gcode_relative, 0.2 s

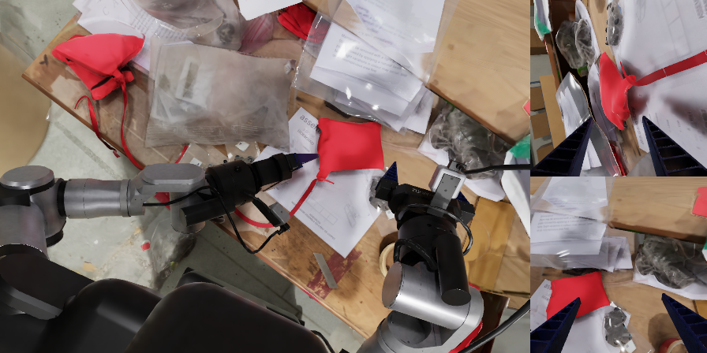R 438 -224 191, 80 12 -59, 14 -99 -1, 103. L 391 -18 78, 60 -66 -45, -31 33 -89, 64. Camera 198 -7 984, 14 6 -99, 41 -91 0

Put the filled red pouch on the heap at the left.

T2 G91 G1 X13.8 Y-15.2 Z-13.9 A0.0 B0.0 C0.0 S63.6
